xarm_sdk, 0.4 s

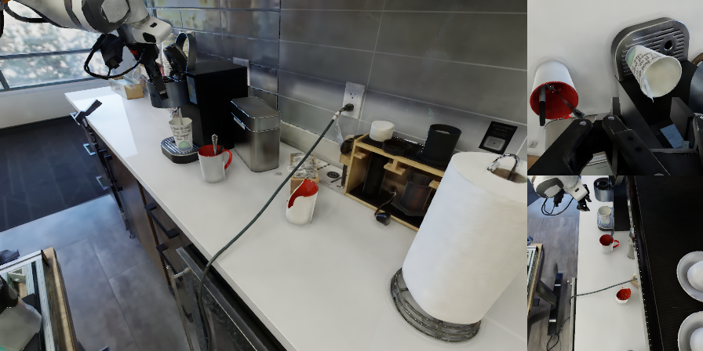R 524 270 305, 26 24 -93, 15 94 29, 50. Camera 249 -579 530, 53 66 -54, 78 -62 0
arm.set_servo_cartesian([524.0, 269.8, 304.7, 162.8, 11.9, 167.1])
arm.set_gripper_position(488)

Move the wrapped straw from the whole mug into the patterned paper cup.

arm.set_servo_cartesian([524.0, 270.9, 301.4, 163.5, 13.2, 166.3])
arm.set_gripper_position(485)
